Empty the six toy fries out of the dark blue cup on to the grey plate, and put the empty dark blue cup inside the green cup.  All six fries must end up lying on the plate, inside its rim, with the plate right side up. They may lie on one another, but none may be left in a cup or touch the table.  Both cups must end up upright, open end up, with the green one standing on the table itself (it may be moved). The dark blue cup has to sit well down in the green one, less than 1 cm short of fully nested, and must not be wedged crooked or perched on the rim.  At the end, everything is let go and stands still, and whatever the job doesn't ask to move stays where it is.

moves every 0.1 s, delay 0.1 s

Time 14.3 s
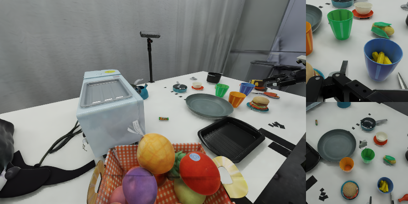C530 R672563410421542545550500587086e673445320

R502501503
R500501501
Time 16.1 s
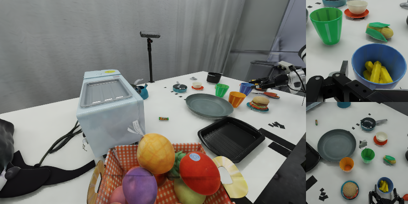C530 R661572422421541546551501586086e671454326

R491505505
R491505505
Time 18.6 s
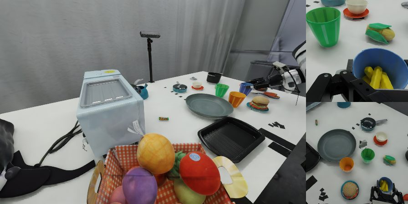C530 R657573424422542546550500586072e668456327

R499501498500499500460
R499501498
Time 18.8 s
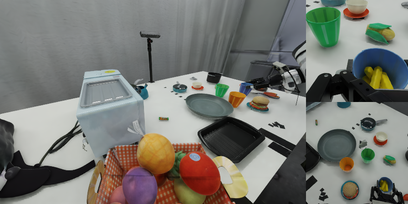C530 R657573424422542546550500586072e668456327

R499501498
R499501498
hold
R498483498
R496466497
R493442496502499499490
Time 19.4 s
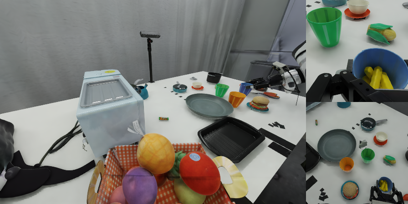C530 R657573424421542545550500587072e668455326

R491421495504499498490
R477415486508498495490
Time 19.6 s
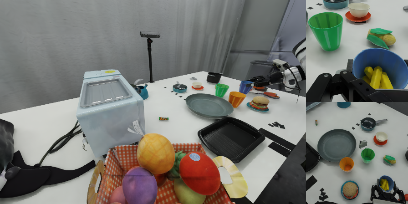C530 R656570425421543544548499587072e668454326

R480435484507499496490
R470444476510498493490
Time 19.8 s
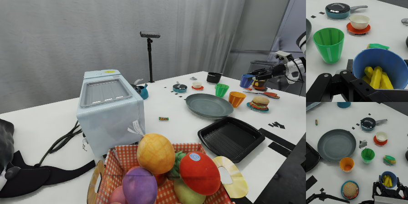C530 R653556426420542544546495589072e666445321

R464466471511497492490
R459479469512497491490
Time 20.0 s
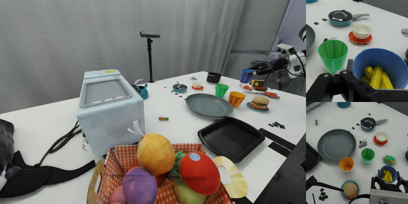C530 R649549424421542544544490589072e664439317

R456487469512497491490
R465490475510499493490
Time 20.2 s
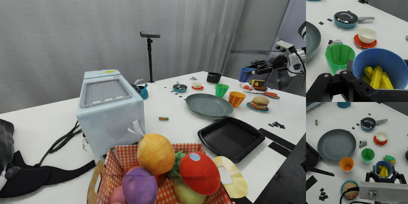C530 R643547421421543543540484590072e661435314

R466491476511500494490
R466490477512500494490
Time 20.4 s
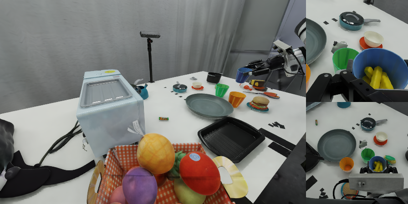C530 R636547418421544543537478590072e659433311

R462491476513499493490
R468491478510500494490
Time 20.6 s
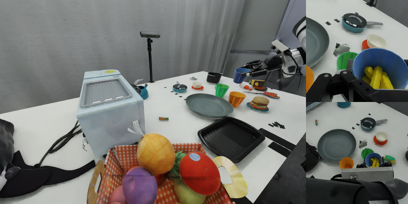C530 R631547415422544544535473590072e657431310

R467490478510499494490
R466490477511499493490
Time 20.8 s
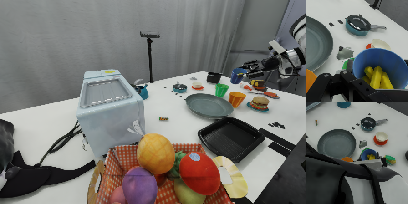C530 R625548413422544544532468589072e655430308

R462491476512499492490
R469491478510499493490
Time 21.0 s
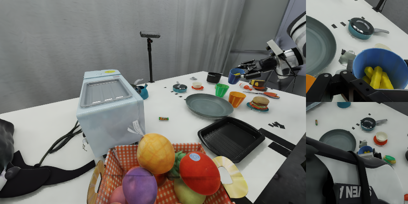C530 R619547411422544545530463588072e653429306

R468494477510499493490
R467495477511499493490
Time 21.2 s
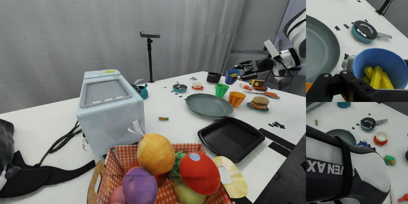C530 R613548408423544545527458587072e651428305

R464498476512498493490
R471498478510499493490
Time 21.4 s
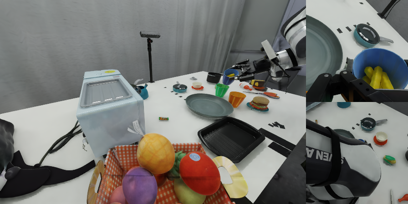C530 R608548406423544546524453585072e649427303

R471503478510499493490
R471506478511499492490
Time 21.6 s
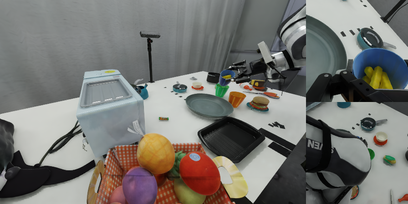C530 R602549404423544547521448583072e647427303

R468510477511498492490
R475509480509498493490
